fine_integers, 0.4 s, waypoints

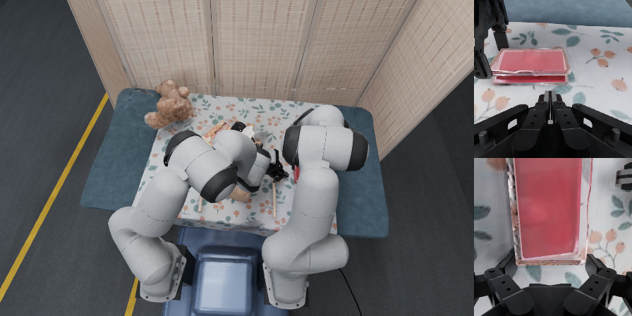R 503 -352 21, 0 27 -96, 0 96 27, 85. L 407 -260 37, 1 -76 -65, -100 -1 0, 1. Camera -153 -41 1196, 48 1 -88, 4 -100 1
50341,-35160,2105,23,31102,4318,8499,40707,-26031,3684,17134,-16981,7935,108

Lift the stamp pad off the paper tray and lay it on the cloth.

50179,-35131,2313,55,31131,4439,4272,40706,-26031,3684,17127,-16966,7926,0
